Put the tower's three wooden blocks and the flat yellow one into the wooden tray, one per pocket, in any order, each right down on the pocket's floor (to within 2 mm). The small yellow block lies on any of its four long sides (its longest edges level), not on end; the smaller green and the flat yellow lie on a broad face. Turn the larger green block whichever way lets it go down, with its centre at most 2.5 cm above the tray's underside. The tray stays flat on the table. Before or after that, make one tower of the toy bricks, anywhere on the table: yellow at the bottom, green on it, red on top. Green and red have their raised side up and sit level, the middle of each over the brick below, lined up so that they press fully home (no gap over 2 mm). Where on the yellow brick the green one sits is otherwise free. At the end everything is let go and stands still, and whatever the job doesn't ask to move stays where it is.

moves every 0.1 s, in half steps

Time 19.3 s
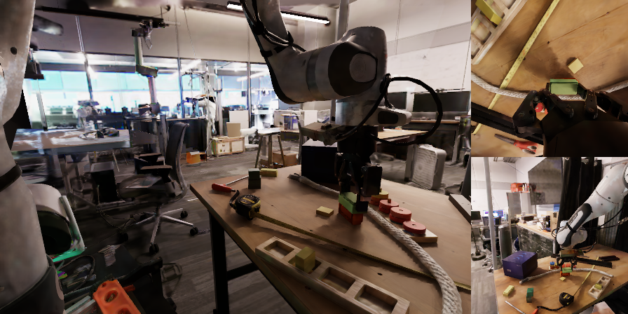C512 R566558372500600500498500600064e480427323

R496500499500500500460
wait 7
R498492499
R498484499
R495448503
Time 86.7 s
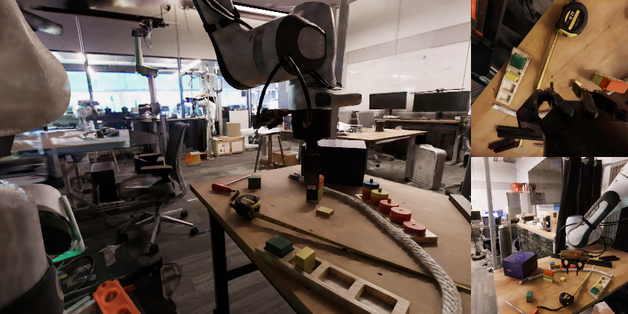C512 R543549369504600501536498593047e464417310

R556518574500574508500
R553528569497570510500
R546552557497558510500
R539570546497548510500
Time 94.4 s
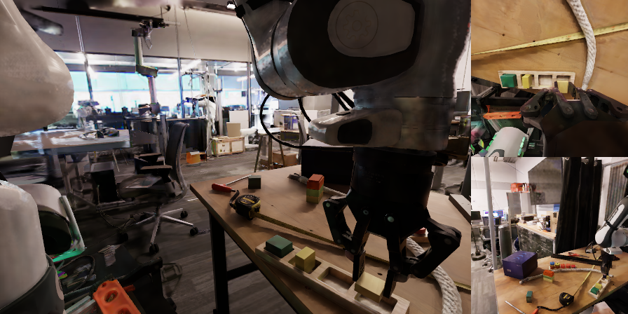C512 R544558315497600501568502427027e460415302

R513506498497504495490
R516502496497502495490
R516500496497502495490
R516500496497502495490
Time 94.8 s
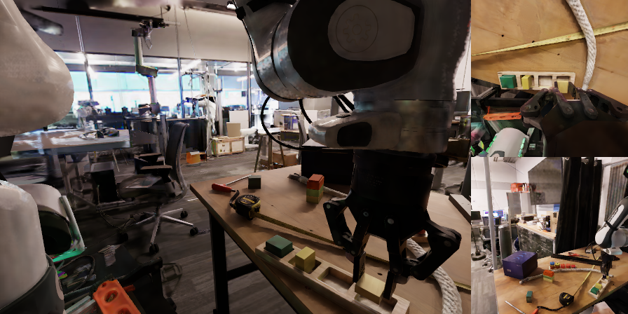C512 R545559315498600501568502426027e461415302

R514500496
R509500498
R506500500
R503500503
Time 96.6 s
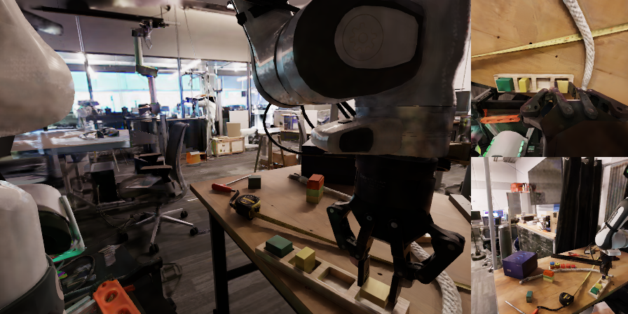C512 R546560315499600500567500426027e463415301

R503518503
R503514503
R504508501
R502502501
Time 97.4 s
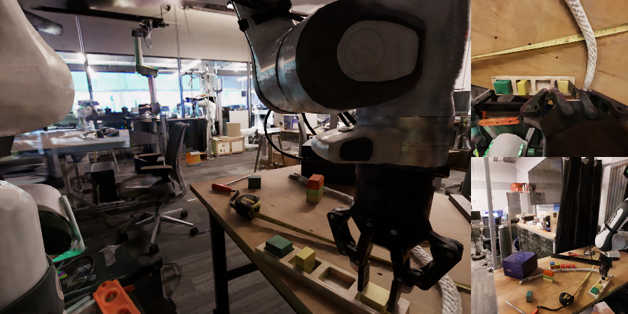C512 R547562315499600500567500426027e465416301

hold
hold
R498500499500500500514
R498500499500500500513
R498500499500500500513
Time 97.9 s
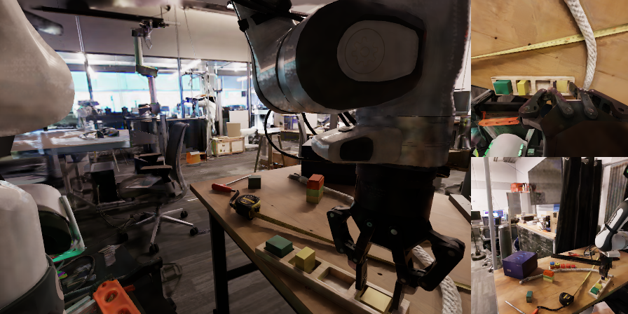C512 R547562315499600500567500426036e465416301

R498500499500500500506
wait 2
R498492499
R498484499
R497452503
R496420507498496501500
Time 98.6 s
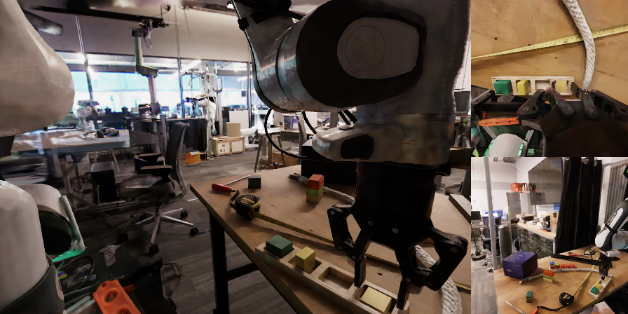C512 R547561315500600499567500426040e463416301

R485402529497484503500
R476394554496470507500
R460418595493450510510
R450444623490434512510
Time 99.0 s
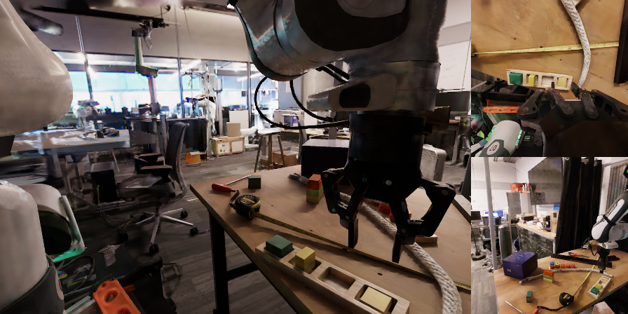C512 R545549322499600495578498437045e455413304

R443470646486422513507
R442484650482414513500
R442490650480410513500
R446492651478408512500
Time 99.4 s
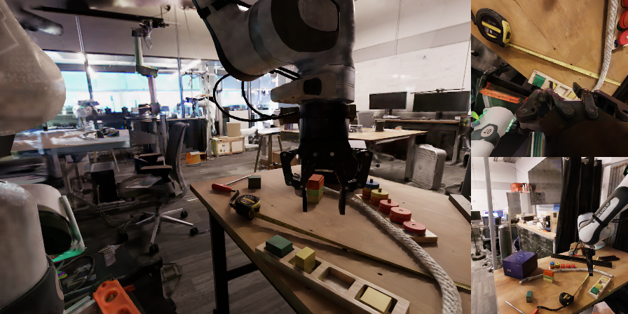C512 R537546344500599485597497475049e452413308

R452496653476408510500
R454498653477406508500
R456500654477408506500
R455500656476408504500
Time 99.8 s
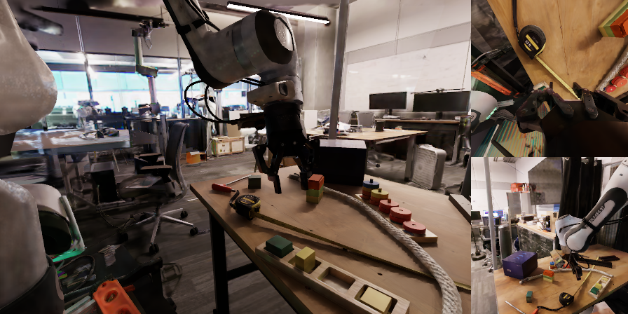C512 R530546367510596475597496522049e456415313

R455500656475408501500
R455500658475408499500
R455500658476408495500
R457500658479410494500
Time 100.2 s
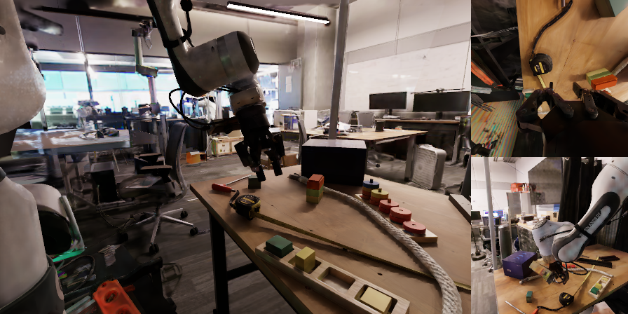C512 R523546390528592474576496565049e462418319

R457500658479410492500
R456500660480410490500
R456500654481412486500
R457502650483416487500e522534562
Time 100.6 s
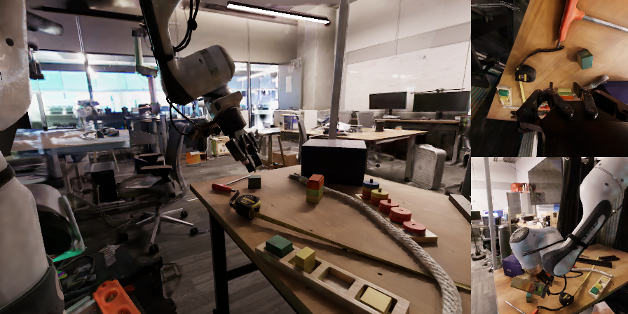C512 R516546414546587485539496592049e467422327

R464514625487430488500
R472524604488442490500
R486532571491460493500
R494534548494474498500
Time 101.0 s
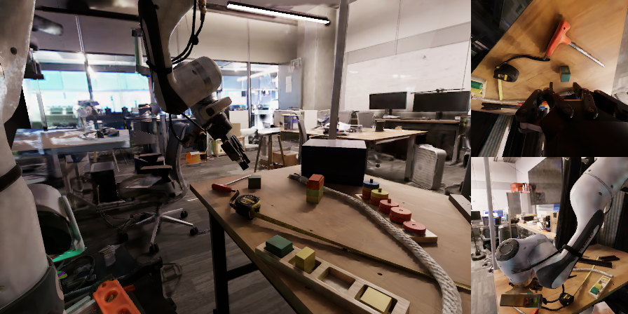C512 R511548427555584495513498599049e469425333

R500526529496484501500
R502514521498490501500
R499504516498492501500
R497498516498494501500
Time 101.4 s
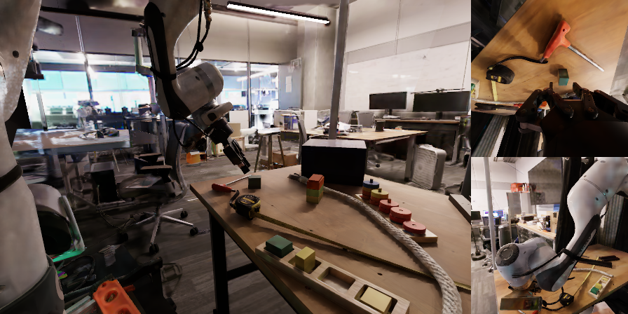C512 R512551429555584496510499600049e471427335

R496498513498494501500
R496498513498494501500
R497500510
R496502505
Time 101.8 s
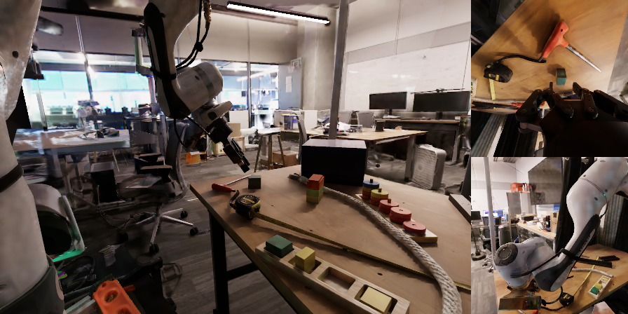C512 R511551430555583497507499600049e470427336

hold
hold
hold
hold
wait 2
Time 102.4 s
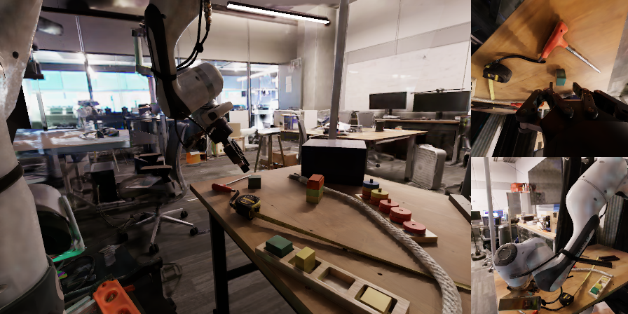C512 R511551430555584497507500600049e471428336

hold
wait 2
R502502501
R504508499
R513522499
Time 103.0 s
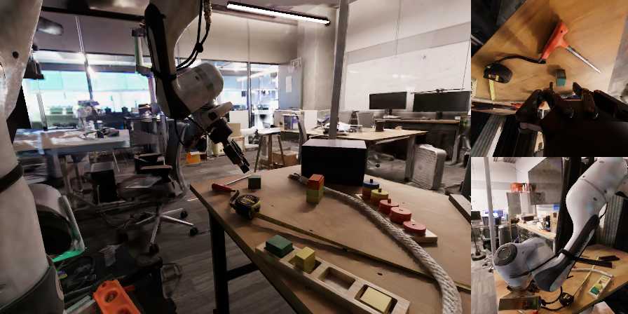C512 R511551430554584496507500600049e471428336

R518538501
R524550503
R529558506
R524548509
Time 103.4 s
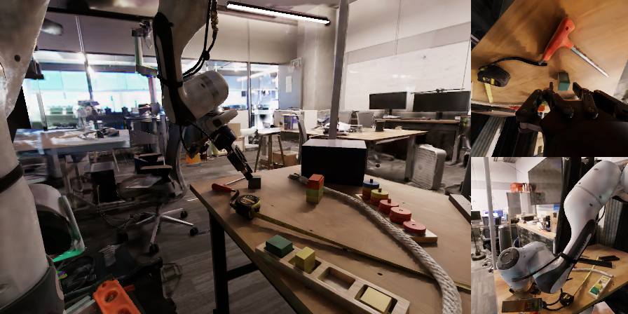C512 R514558429553585495507502600049e474430338

R518538509
R511520512
R507508510504502495500
R505502510504502495500
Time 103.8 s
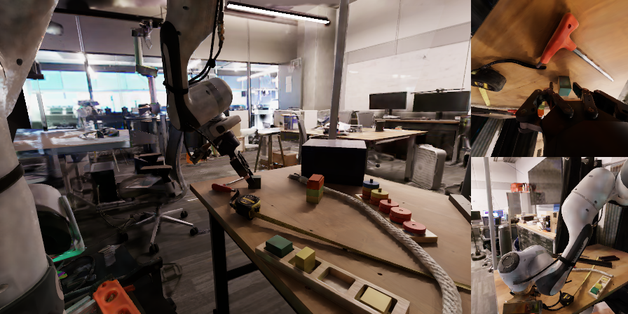C512 R515561429552585495507502600049e476433340

R506500508504502495500
R507500506504502495500
R507500504504502495500
R506502502502500494460
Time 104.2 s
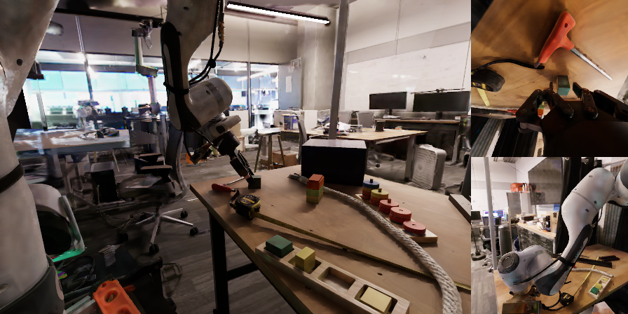C512 R516561430553585496507501600047e476433340

R504502501501500496460
R502500501501500498460
R501500498501500498464
R501498498500500500473
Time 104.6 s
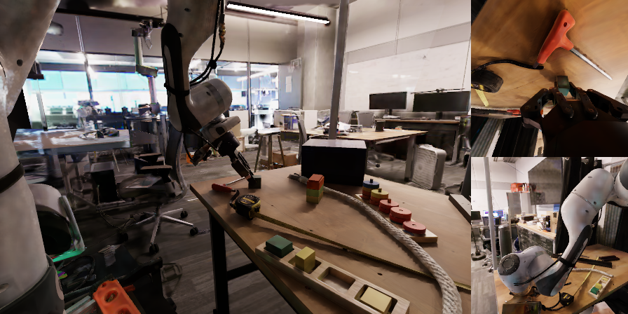C512 R516561431554584496507500600027e476433340

R501498498498500499473
R501498498498500499473
R501490498
R501482498
R499448496
R500414492499498502490
R501392473498494508490
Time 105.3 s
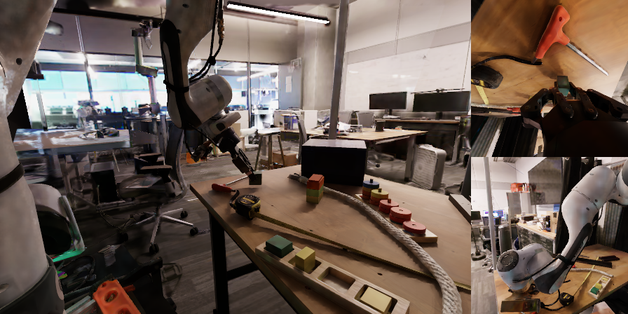C512 R517557432554584497507499600027e475431338

R503382455498492514490
R508410421497486524490
R509442396499480531490
R512472379500476537490
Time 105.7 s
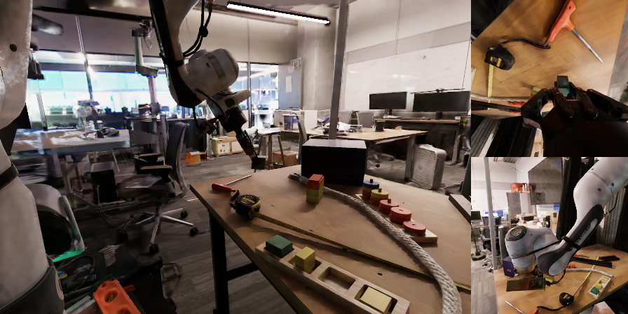C512 R519544425544590499502500600027e469423328

R513488368499474539490
R511492368497474539490
R508492371498474537490
R507490375496474534490
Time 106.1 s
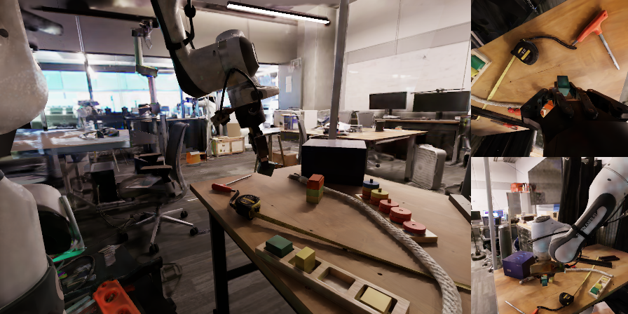C512 R523544408522598502490501600027e464418319

R508490377496472534490
R511490381495472532490
R512492379493474533490
R512492379490474535490
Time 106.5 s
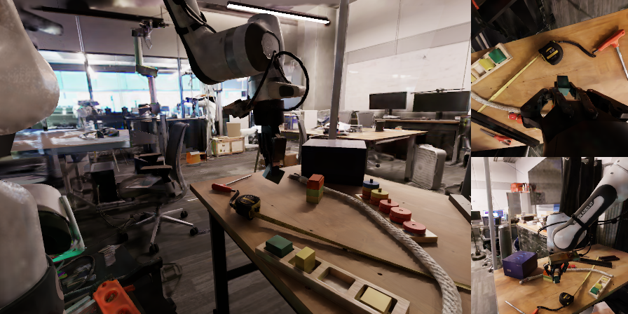C512 R526544392503600501477500597027e460416315

R512492379489474537490
R515490382489474538490
R518488388489476538490
R518488395489476538490
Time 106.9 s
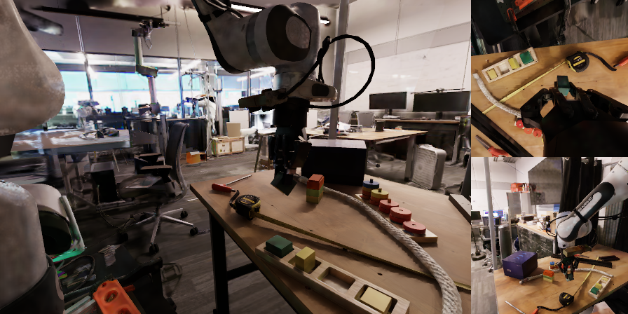C512 R528544373485599491465503594027e461416312

R518492401490476541490
R519494404488476542490
R524498401486476542490
R529498400485476539490
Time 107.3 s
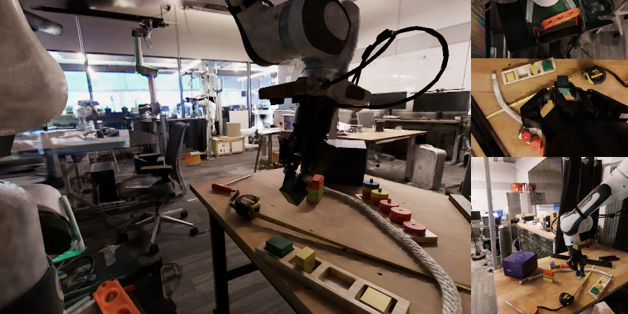C512 R530543357468593481454503589027e468418310

R531500401485476539490e581534492
R531498399483476539490
R531498401483476539490
R530498404481476538490
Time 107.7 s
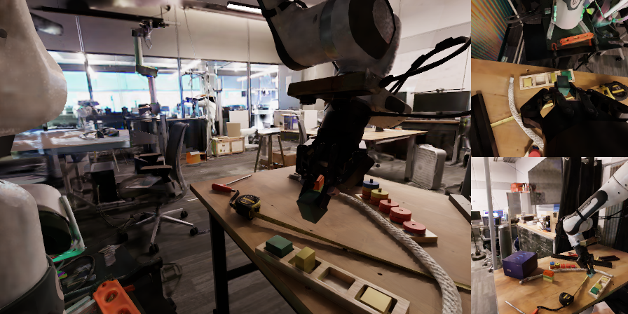C512 R534543340455583467444502583027e478422308

R530498409479476536490
R527508422481478530490
R525520434484482527490
R518542457490486520490
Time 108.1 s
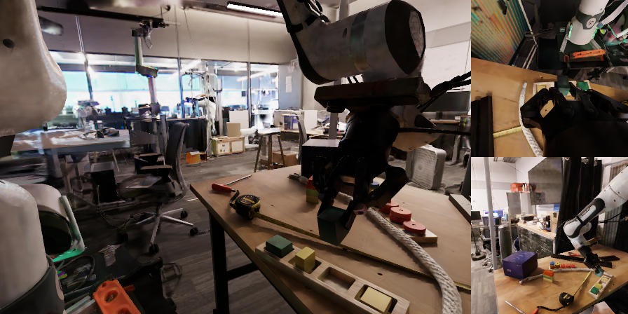C512 R537545327448572454435502576027e488428308

R514560473494490515490
R508554488497494510490
R507542496500496506490
R508522502
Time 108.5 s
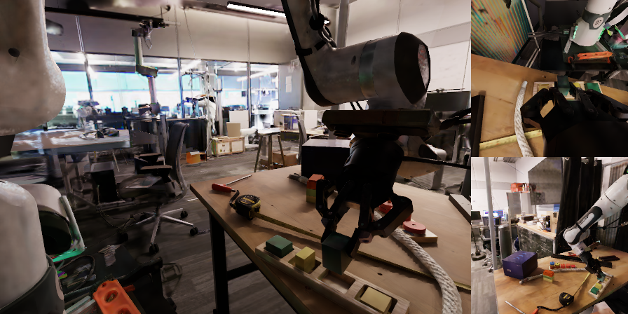C512 R537553325445567450433501574027e494433308

R512508503
R512500503
R512500503
R510500503
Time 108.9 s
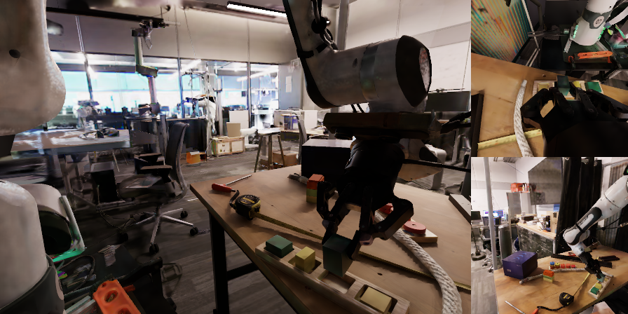C512 R538553325445567450433500574027e495434308

R508500502
R506500502
R504502501
hold
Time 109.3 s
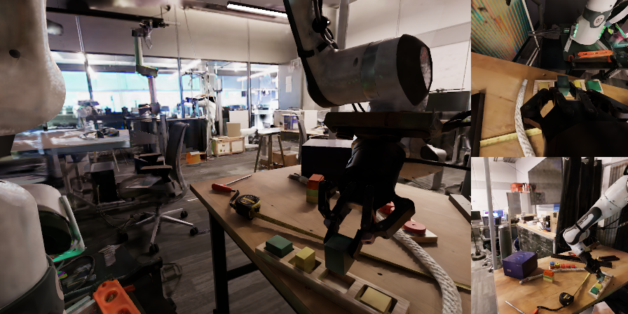C512 R538553325446568451433501574027e495434308

hold
hold
hold
hold
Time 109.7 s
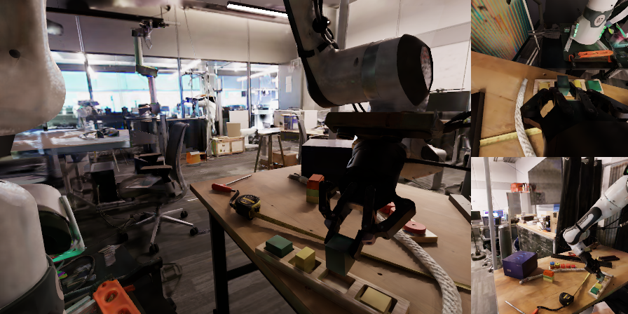C512 R539553325446568451433500574027e495434308

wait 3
R499502498
R497504495
R496514493
R493522490
R490524491
R490522491
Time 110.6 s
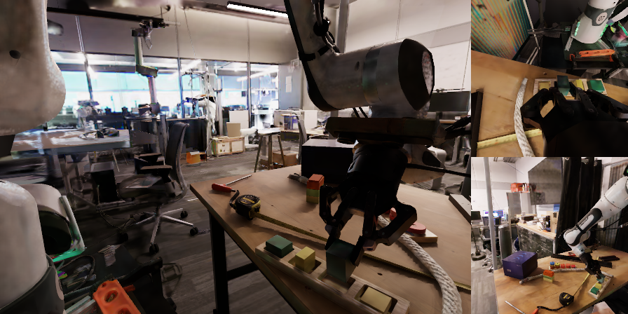C512 R539556324446568451433500574027e495434308

R491514493
R493508496
R493504496
R495502496
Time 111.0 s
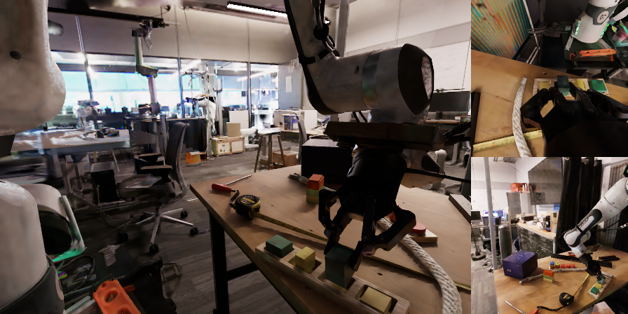C512 R538557324446568451433499574027e496435308

R495502496
R496500499
hold
hold
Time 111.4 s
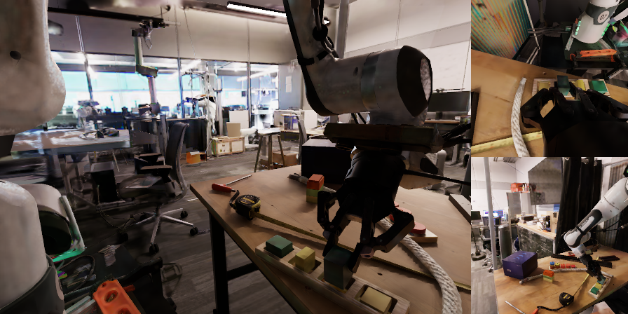C512 R538557324446568451432499574027e496435308

hold
R497498497
R495498494
R491498493
R490498491
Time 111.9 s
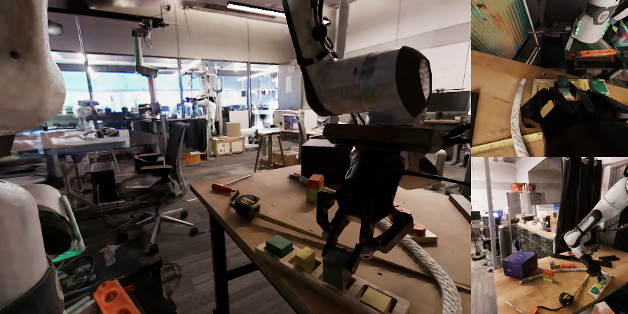C512 R537558323446568451432500574027e496435308

R490498491
R493498490
R492500491
R494500492
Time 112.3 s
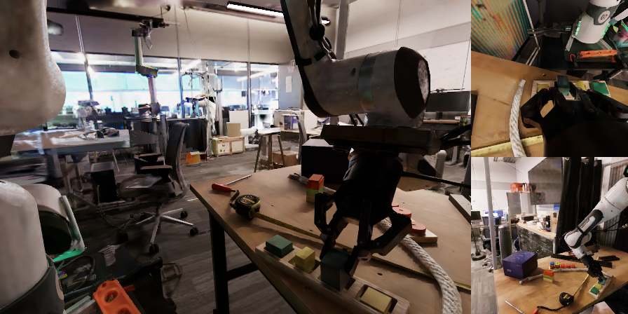C512 R536558323446568451433500574027e495434308

R494502492
R496502493
R497502495497500503490
R499502496494500507490
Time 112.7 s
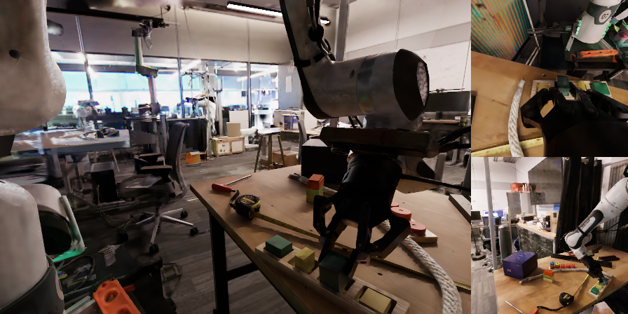C512 R536559322446568450432500574027e496434308

R501504498488500511490
R502504501482500518490
R507504506481500522490
R513506512481502522490
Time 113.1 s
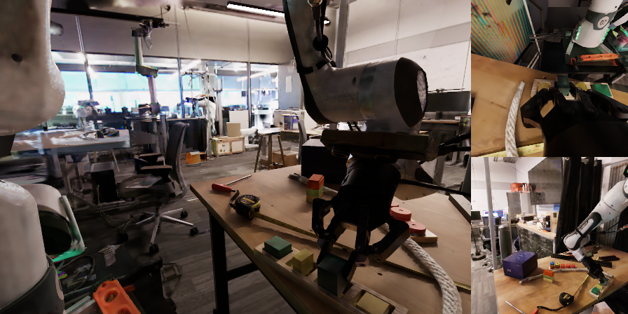C512 R535559321443562446432500573027e498437309

R513506512485502516490
R514506510490502512490
R512502508493502509490
R511500505494502507490
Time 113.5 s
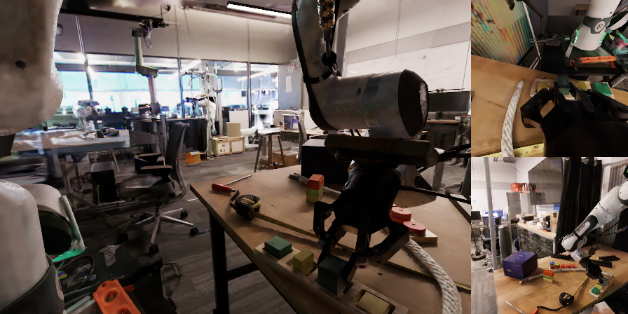C512 R535560322440557444432500573027e502441311

R511500505496502505490
R510500507496502505490
R509500507
R505500506
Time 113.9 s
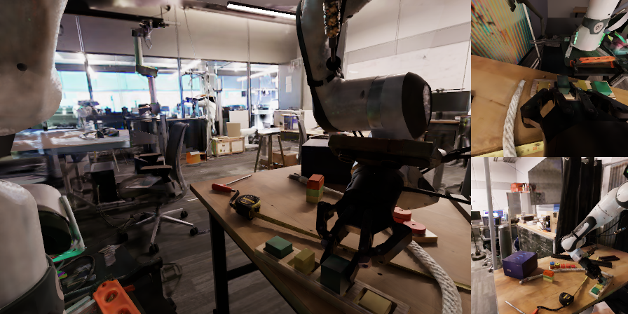C512 R536560322439555443432500573027e503443311

hold
hold
hold
hold
